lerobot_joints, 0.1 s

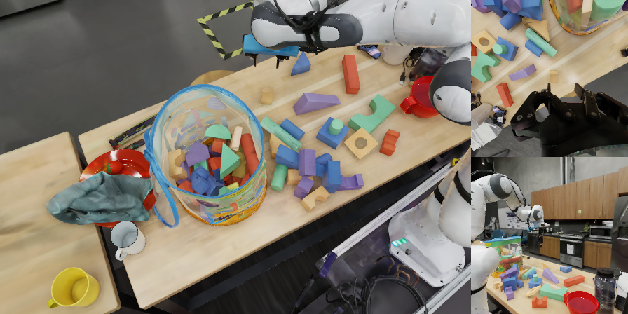R joints 20 14 -12 -105 2 119 51, 612 90 215, -1 -3 -100, 69 73 -2, 62. Camera 83 585 1030, 36 -26 -89, -59 -81 0
{"j1.pos": 20.3, "j2.pos": 14.0, "j3.pos": -12.4, "j4.pos": -104.8, "j5.pos": 1.9, "j6.pos": 118.8, "j7.pos": 50.6, "grip.pos": 70}

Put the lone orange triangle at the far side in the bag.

{"j1.pos": 16.9, "j2.pos": 20.3, "j3.pos": -12.6, "j4.pos": -107.6, "j5.pos": 5.7, "j6.pos": 128.2, "j7.pos": 45.9, "grip.pos": 70}
